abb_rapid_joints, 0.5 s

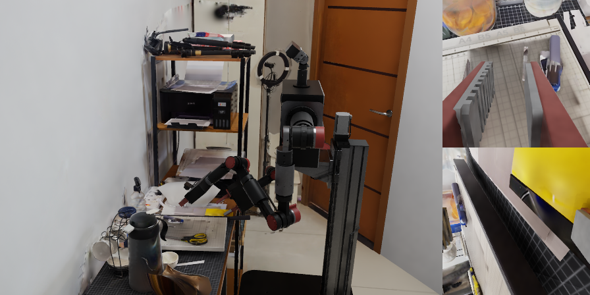R joints 75 -109 -106 -76 -11 7 77, 327 -8 48, 81 34 -48, -44 -19 -88, 70. L joints -89 -91 140 -122 28 84 -32, 463 206 179, 70 -14 -70, -19 -98 0, 18. Camera 84 1768 1005, 13 -93 -34, -99 -14 0
T_ROB_R: MoveAbsJ [75.4,-109.1,-106.0,-76.3,-11.4,7.4,76.8], vmax, fine, tool0;
T_ROB_R: g_MoveTo 69.6;
T_ROB_L: MoveAbsJ [-88.8,-91.0,139.8,-122.0,28.0,83.8,-31.6], vmax, fine, tool0;
T_ROB_L: g_MoveTo 17.8;

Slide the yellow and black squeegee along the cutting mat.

T_ROB_R: MoveAbsJ [70.2,-108.7,-106.8,-79.0,-12.1,6.1,76.4], vmax, fine, tool0;
T_ROB_R: g_MoveTo 70.0;
T_ROB_L: g_MoveTo 18.0;
